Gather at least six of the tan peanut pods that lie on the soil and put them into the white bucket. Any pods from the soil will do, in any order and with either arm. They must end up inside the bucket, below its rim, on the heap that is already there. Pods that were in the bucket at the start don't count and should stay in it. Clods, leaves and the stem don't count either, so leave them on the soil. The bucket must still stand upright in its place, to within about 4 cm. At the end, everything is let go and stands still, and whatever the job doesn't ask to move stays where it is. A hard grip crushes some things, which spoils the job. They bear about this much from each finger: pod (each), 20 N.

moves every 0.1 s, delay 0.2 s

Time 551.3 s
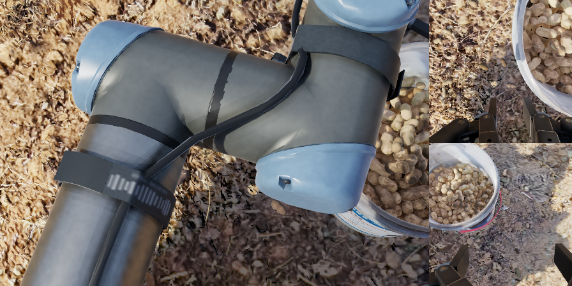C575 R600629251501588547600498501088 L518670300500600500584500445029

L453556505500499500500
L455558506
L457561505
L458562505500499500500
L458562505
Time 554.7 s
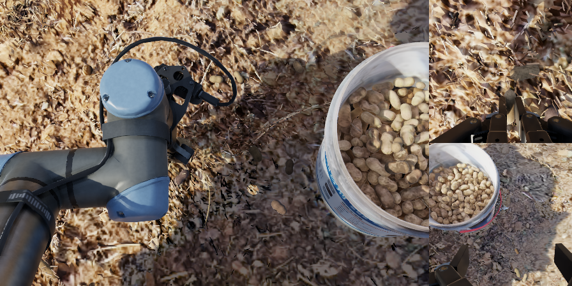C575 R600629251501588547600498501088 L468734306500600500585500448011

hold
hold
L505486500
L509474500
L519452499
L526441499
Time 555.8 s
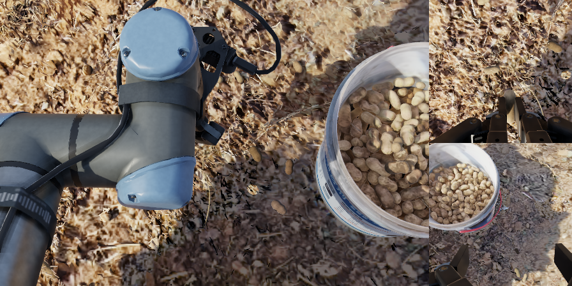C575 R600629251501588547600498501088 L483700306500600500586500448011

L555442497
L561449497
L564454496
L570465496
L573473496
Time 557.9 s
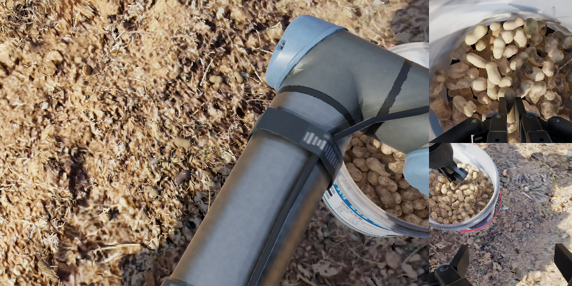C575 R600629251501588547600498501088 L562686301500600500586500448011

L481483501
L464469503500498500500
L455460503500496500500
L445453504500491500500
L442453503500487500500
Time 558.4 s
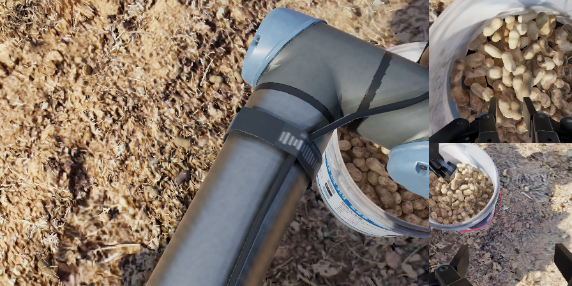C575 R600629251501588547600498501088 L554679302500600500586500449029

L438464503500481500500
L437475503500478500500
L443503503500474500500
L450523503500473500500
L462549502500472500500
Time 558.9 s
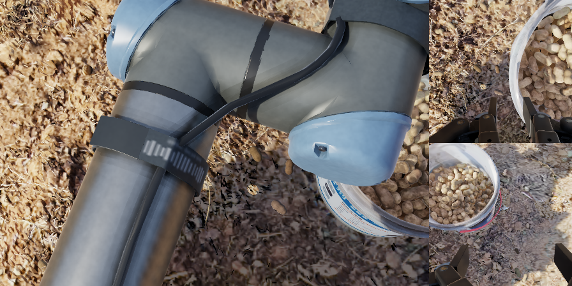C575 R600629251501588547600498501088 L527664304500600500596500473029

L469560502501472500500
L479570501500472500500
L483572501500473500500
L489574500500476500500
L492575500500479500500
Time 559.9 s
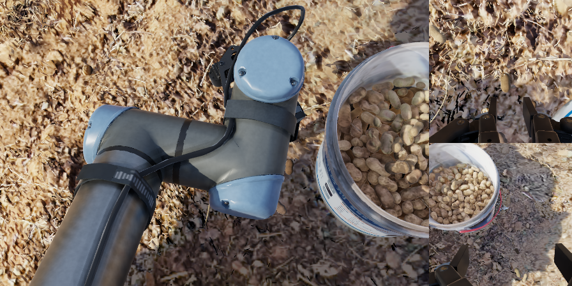C575 R600629251501588547600498501088 L509721305500600500590500544029

L499529500
L499515499
L500507500
hold
hold
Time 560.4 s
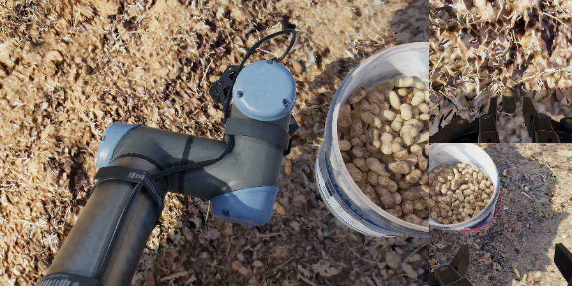C575 R600629251501588547600498501088 L509735305500600500589500545029

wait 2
L499503500500498500500
L499506501500497500500
L499508501
L499507500
L499504500
L499503500
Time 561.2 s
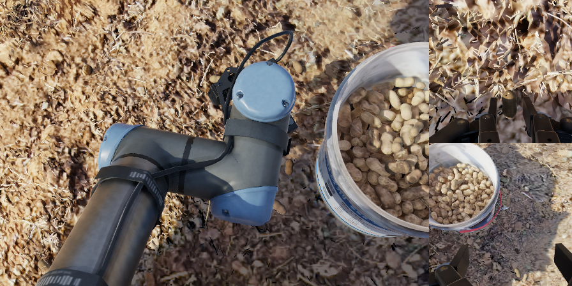C575 R600629251501588547600498501088 L509736305500600500588500548029

L499502500500499500484
L500502500500499500484
L500501500500499500484
L500501500
L500493500
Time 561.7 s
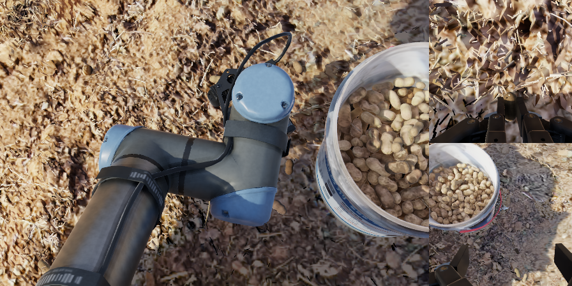C575 R600629251501588547600498501088 L508738305500600500587500548013

L500485500
L500474500
L500469501
L500478501
L500490501
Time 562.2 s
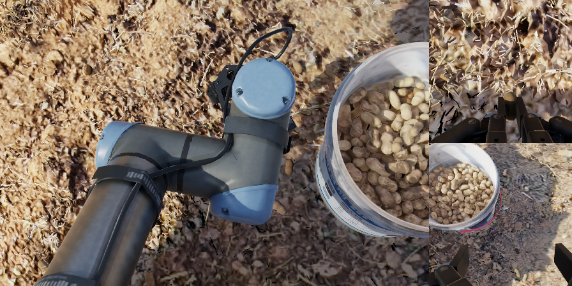C575 R600629251501588547600498501088 L508731305500600499587501549013

hold
hold
L500487500
L500475500
L501454500
L502443500
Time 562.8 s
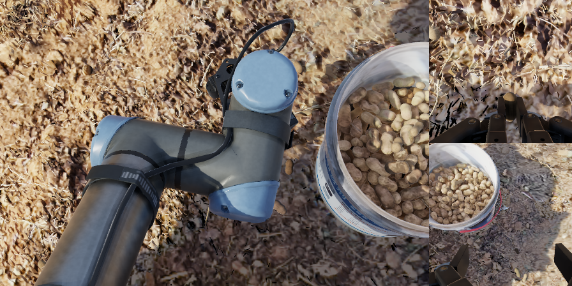C575 R600629251501588547600498501088 L508726305500600500587500549013

L506431500
L509429500
L513427500
L516428499
L523430499
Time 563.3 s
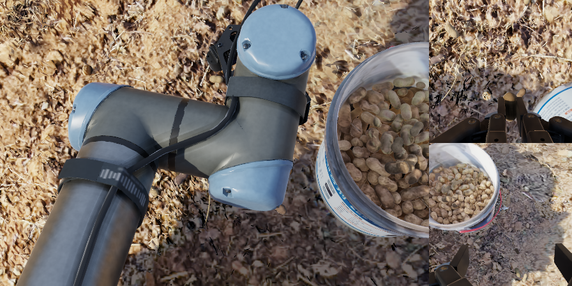C575 R600629251501588547600498501088 L511698305500600500587500549013

L528432499
L540443499
L548452498
L556480497
L558498497
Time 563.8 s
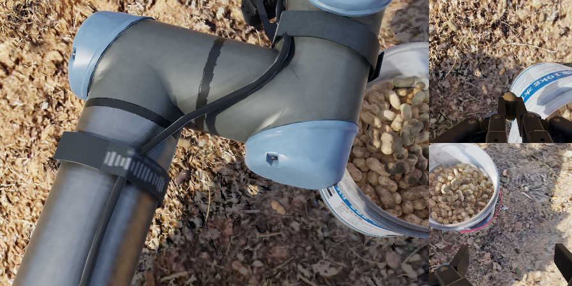C575 R600629251501588547600498501088 L523668305500600500587500549013

L555527497
L551539498
L537546499
L528543498
L516533499
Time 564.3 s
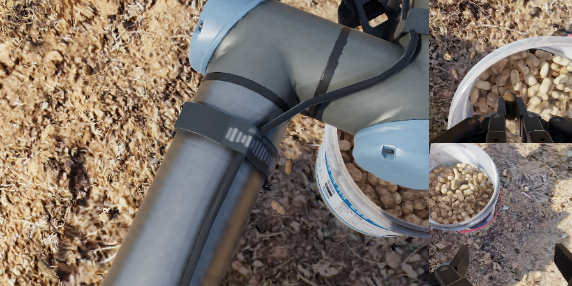C575 R600629251501588547600498501088 L550675304500600500587500549013

L512525499
L505513499
L502507499
L500502499
hold
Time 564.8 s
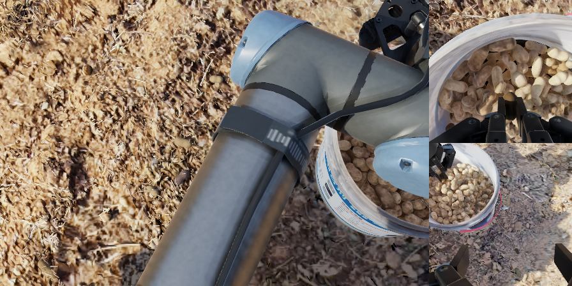C575 R600629251501588547600498501088 L554684304500600500587500549013

hold
L500500500499500500516
L500499500500500500516
L496487501500500500516
L492476501
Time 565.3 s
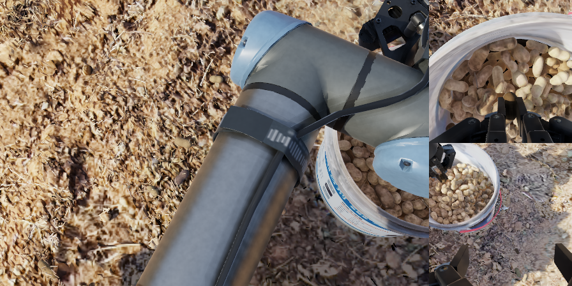C575 R600629251501588547600498501088 L554684303500600500587500549020

L480456502500499500500
L470446503500497500500
L453454505500493500500
L443469506500490500500
L433498506500486500500
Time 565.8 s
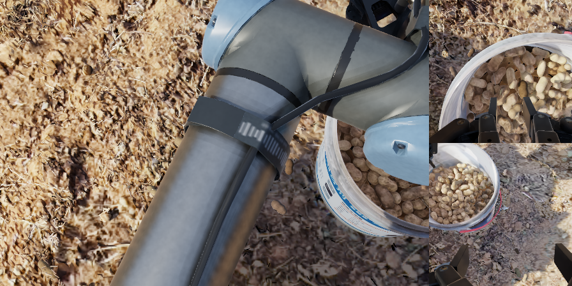C575 R600629251501588547600498501088 L544667305500600499586501552029

L431515506500484500500
L433535506500482500500
L437541506501481500500
L443550505500480500500
L446553505500480500500
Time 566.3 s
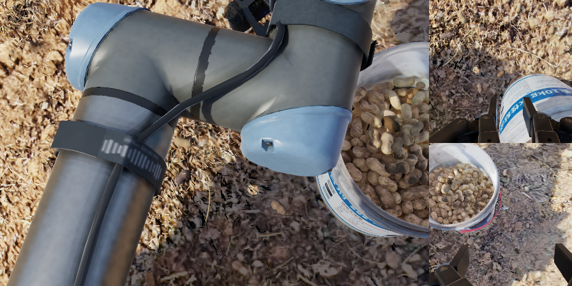C575 R600629251501588547600498501088 L517673307500600499572501569029

L451558505500480500500
L453561504500481500500
L457564503500483500500
L459566503500484500500
L465567503500488500500
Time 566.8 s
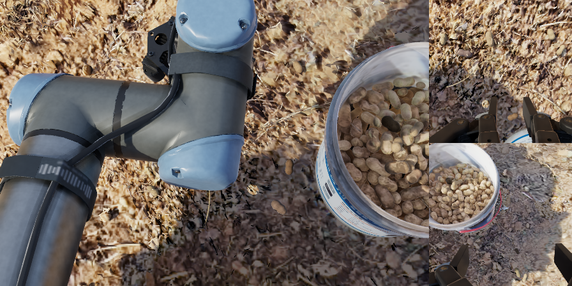C575 R600629251501588547600498501088 L493698310500600500547501588029

L468567503500490500500
L475559502500495500500
L480550501
L487535500
L491527500
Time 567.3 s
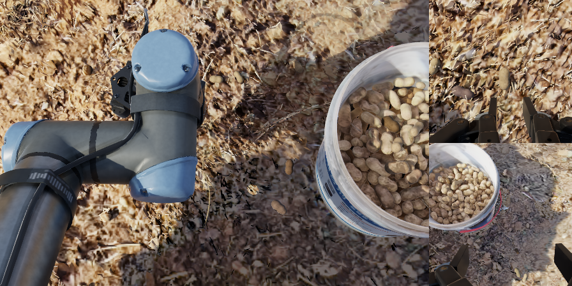C575 R600629251501588547600498501088 L479727311500600500533500594029

L496514500
L498507499
hold
hold
hold
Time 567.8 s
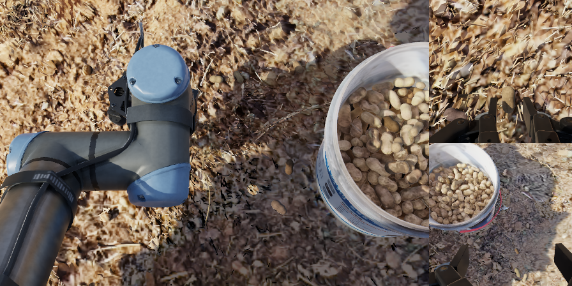C575 R600629251501588547600498501088 L476736311500600500533500594029

hold
L500504500
L500508500
L500510500
L500509500
L500506500
L500504500
L500502499499499499484
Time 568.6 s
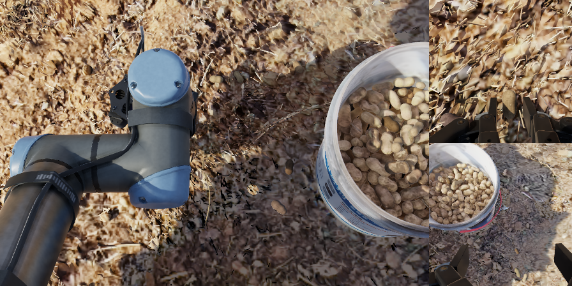C575 R600629251501588547600498501088 L476739311500600500533500595029

L500502499499499499484
L500502500500500500484
hold
L500493500
L501485499
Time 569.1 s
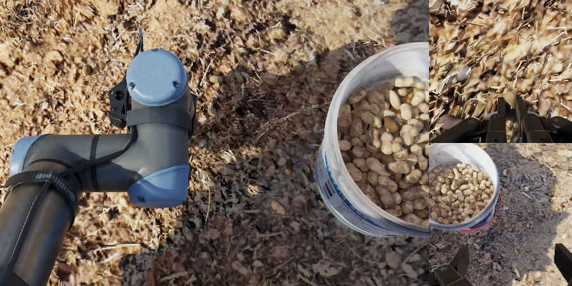C575 R600629251501588547600498501088 L476740311500600500532500595013

L501474500
L500470501
L500478501
L500490501
L500498501
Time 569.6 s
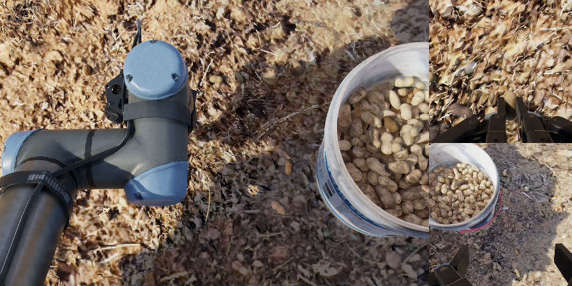C575 R600629251501588547600498501088 L476732311500600499533501595013

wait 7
L508490500
L516480499
L530461499
L537450499
L543439499
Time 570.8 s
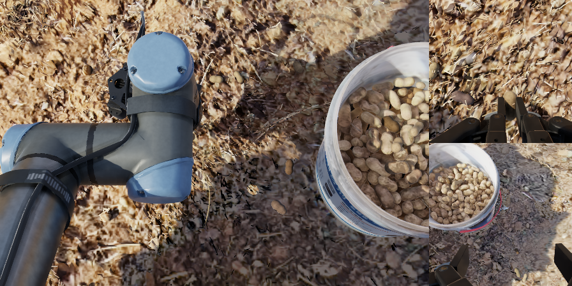C575 R600629251501588547600498501088 L479725311500600500533500595013

L544438498
L544436499
L545436499
L546437499
L547439498
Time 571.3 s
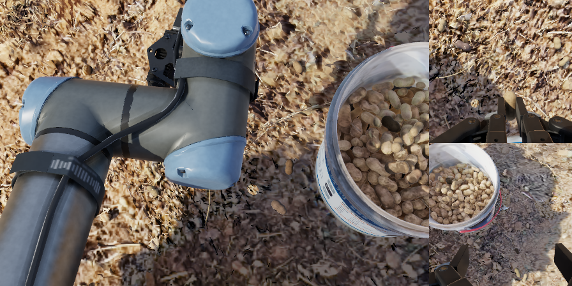C575 R600629251501588547600498501088 L498698311500600500533500595013

L550441499
L552443499
L559454499
L563461498
L566486498
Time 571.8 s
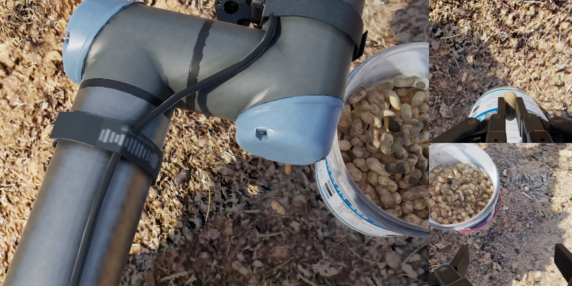C575 R600629251501588547600498501088 L524667310500600500533500595013

L566505498
L558535499
L552548499
L537555499
L529550498
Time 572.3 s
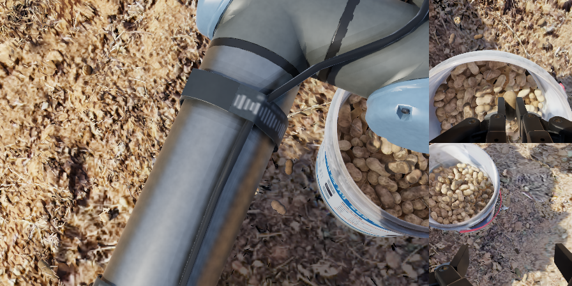C575 R600629251501588547600498501088 L549669310500600500533500595013

L516538499
L512529499
L505515499
L503508498
L500503499
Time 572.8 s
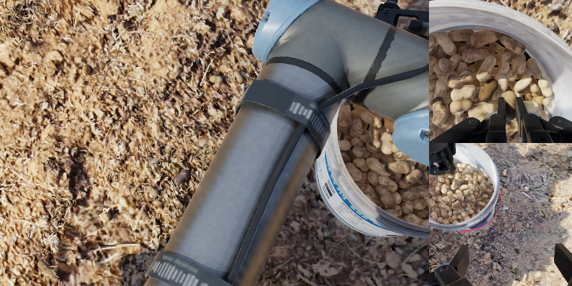C575 R600629251501588547600498501088 L560686310500600500533500595013

L500503499
L500503499
L500502499
hold
hold
hold
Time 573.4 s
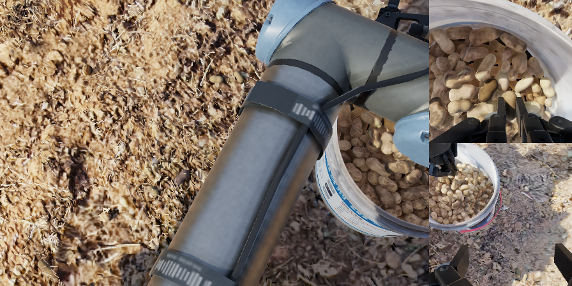C575 R600629251501588547600498501088 L560687310500600500533500595013

hold
L500499500500500500516
L500498501500500500516
L496486503500500500516
L491475505
L480456510
L473443514500499499500
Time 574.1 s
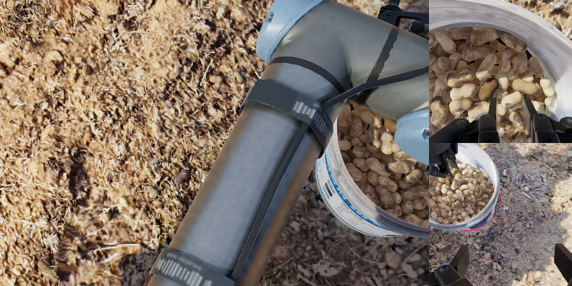C575 R600629251501588547600498501088 L559685310500600499533501595029

L461443519500498499500
L455454521500497500500
L447484524501496500500
L444505526501495500500
L445534525501494500500
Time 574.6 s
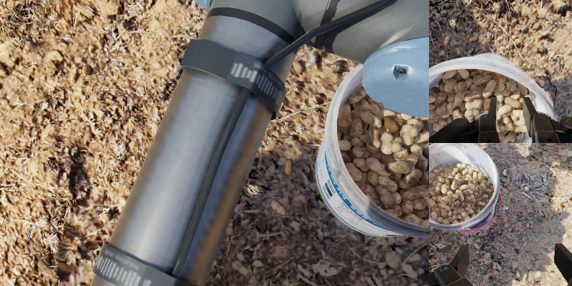C575 R600629251501588547600498501088 L542664318500600499530501596029

L449545523500494500500
L454557520500494500500
L456558520500494500500
L461563518501494500500
L462565517500494500500
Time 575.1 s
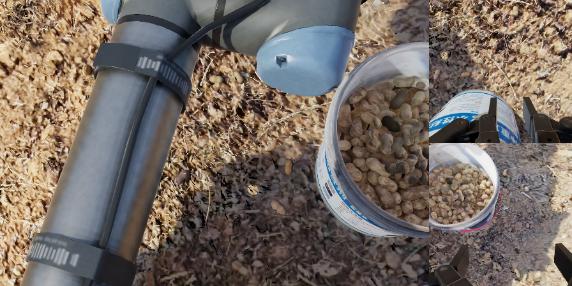C575 R600629251501588547600498501088 L521682327500600499521501598029

L463566516500495500500
L463566517500495500500
L464565516500497500500
L464563516500497500500
L469554514
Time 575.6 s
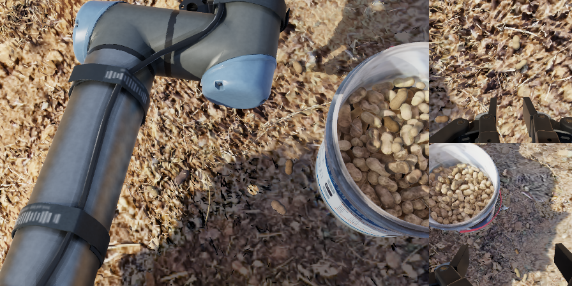C575 R600629251501588547600498501088 L504712335500600499513501599029

L473546513
L480531509
L484523507
L492510503
L496504502
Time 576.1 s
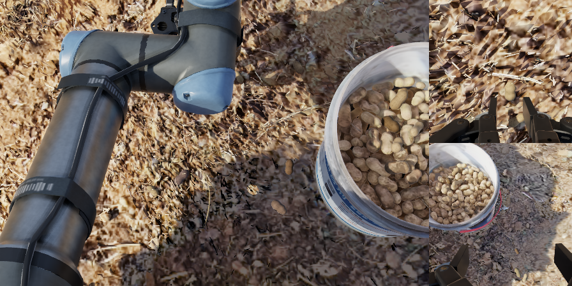C575 R600629251501588547600498501088 L492735341500600499511501599029

hold
L499499501
L499499501
L499499501
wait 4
L500503500500498500500
L500506499500497500500
L499508499500497500500
L499508498
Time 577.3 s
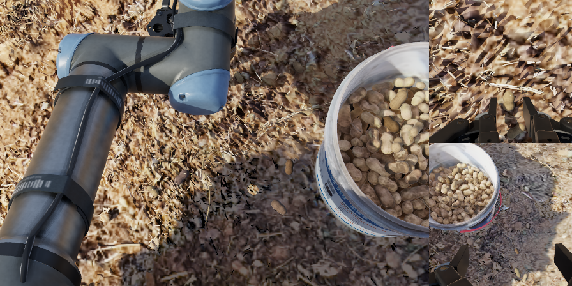C575 R600629251501588547600498501088 L491736341500600499509501600029

L500506499
L500505499
L500504499500499500483
L500503499500500500483
L500503498500500500483
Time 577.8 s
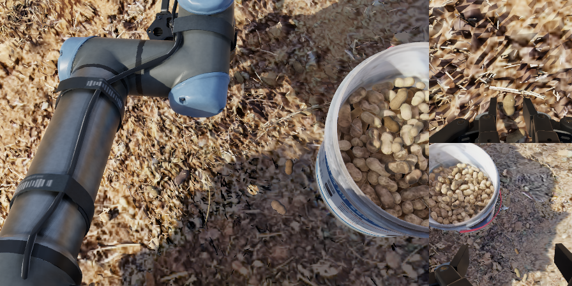C575 R600629251501588547600498501088 L491738341500600500508500600029

L500502499
L500494499
L500485499
L500475500
L500470501
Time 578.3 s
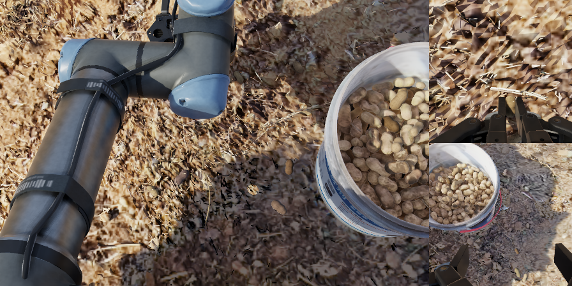C575 R600629251501588547600498501088 L491737341500600499508501600012

L500479501
L500490500
hold
hold
hold
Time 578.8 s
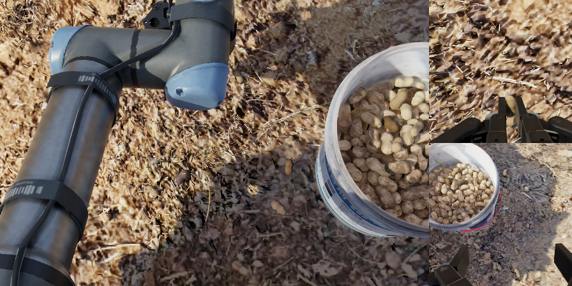C575 R600629251501588547600498501088 L491729341500600500508500600012

hold
L507490497
L515480494
L527461488
L533449486
L537437485
L537435485
L538433485
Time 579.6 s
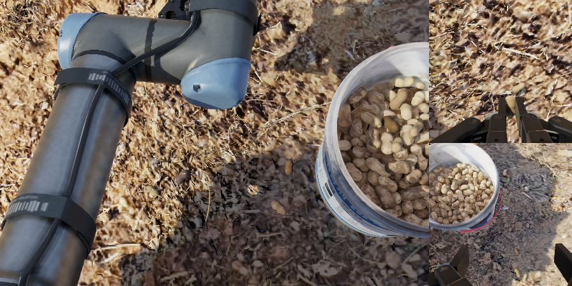C575 R600629251501588547600498501088 L500715337500600499508501600012

L538434484
L539435484
L540436483
L545440481
L548443479
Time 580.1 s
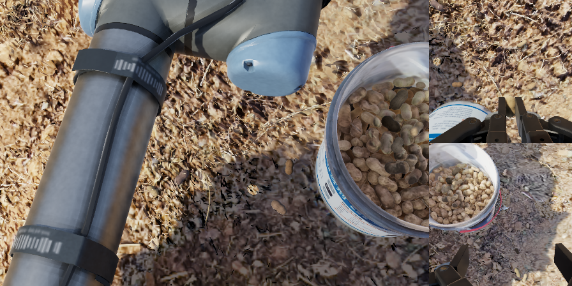C575 R600629251501588547600498501088 L517685330500600499508501600012

L555457476
L560467474
L564498473
L564518473
L557541476
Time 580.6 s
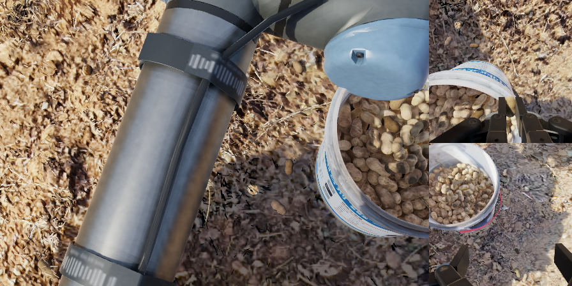C575 R600629251501588547600498501088 L544663318500600500508500600012

L550549478
L538550483
L531545486
L520534491
L514526493
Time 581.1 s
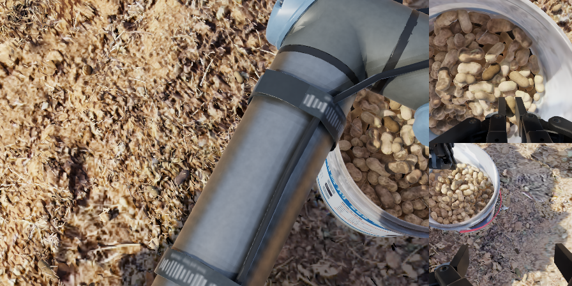C575 R600629251501588547600498501088 L563680309500600500508500600012

L507514497
L504507498
L501502500
L501502499
hold
